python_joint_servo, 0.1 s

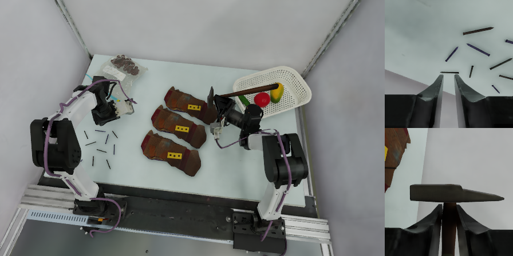R joints 11 112 49 55 -49 -95, 463 -103 165, 49 87 -9, 5 7 100, 20. L joints 4 103 75 -53 -4 68, 344 379 88, 15 8 -99, -88 -44 -17, 16. Camera -91 -43 955, 46 3 -89, 10 -99 2
right.servo_j([0.198, 1.952, 0.857, 0.961, -0.848, -1.654])
right.gripper.move(0.020)
left.servo_j([0.071, 1.805, 1.305, -0.921, -0.071, 1.189])
left.gripper.move(0.016)

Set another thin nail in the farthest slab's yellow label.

right.servo_j([0.199, 1.959, 0.859, 0.961, -0.845, -1.651])
right.gripper.move(0.000)
left.servo_j([0.124, 1.785, 1.194, -0.858, -0.200, 1.226])
